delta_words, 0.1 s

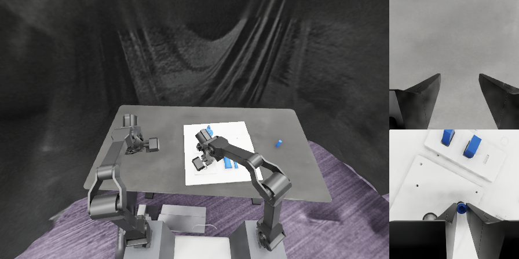R 64 800 438, -3 95 32, 86 -13 49, 9. L -272 725 450, -4 94 33, 99 0 12, 50. Camera 844, -2 78 62, 100 2 0

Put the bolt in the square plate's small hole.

R right 3 down 2 ccw 1 tipleft 5 close 6 L open 1
